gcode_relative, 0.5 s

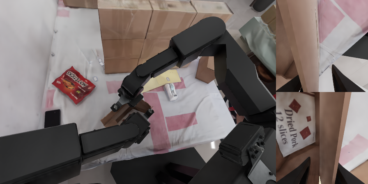R 489 44 144, 0 0 -100, 97 22 0, 40. L 358 109 142, -2 1 -100, -98 -21 2, 39. Base. Camera 338 207 711, 27 -37 -89, -56 -81 17

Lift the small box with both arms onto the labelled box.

T1 G91 G1 X-2.3 Y0.3 Z-7.8 A-0.2 B0.3 C0.2 S40.4
T2 G91 G1 X-0.8 Y-0.5 Z-5.6 A0.2 B0.1 C-0.2 S40.4
